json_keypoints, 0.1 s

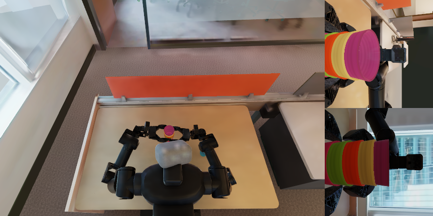R 383 10 267, 0 100 1, 100 0 1, 75. L 383 -9 286, 0 -98 -21, -100 0 -1, 75. Camera -135 28 1430, 55 2 -84, -1 -100 -2
{"right": {"points": [382.9, -109.6, 265.6, 335.4, 10.4, 266.6, 430.2, 10.4, 267.4]}, "left": {"points": [382.5, 108.3, 311.8, 335.4, -9.0, 285.8, 430.1, -8.9, 286.3]}}

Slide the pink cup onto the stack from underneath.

{"right": {"points": [382.8, -109.7, 265.7, 355.9, 10.3, 266.8, 409.7, 10.3, 267.3]}, "left": {"points": [382.3, 108.3, 311.6, 352.8, -9.0, 285.6, 412.8, -8.9, 286.0]}}
